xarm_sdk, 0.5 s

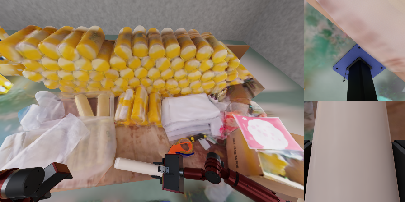R 413 -1 67, 16 75 -64, 98 -21 -1, 50. L 378 432 121, 0 -1 -100, 68 -73 1, 78. Camera 361 65 740, 61 -9 -79, -6 -100 6
right.set_servo_cartesian([413.0, -0.7, 67.2, -179.5, -49.8, 77.4])
right.set_gripper_position(540)
left.set_servo_cartesian([377.5, 432.4, 121.1, 179.6, 0.5, 42.8])
left.set_gripper_position(848)

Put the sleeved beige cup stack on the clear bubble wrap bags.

right.set_servo_cartesian([413.2, -2.1, 71.9, -179.9, -51.0, 75.6])
right.set_gripper_position(416)
left.set_gripper_position(845)
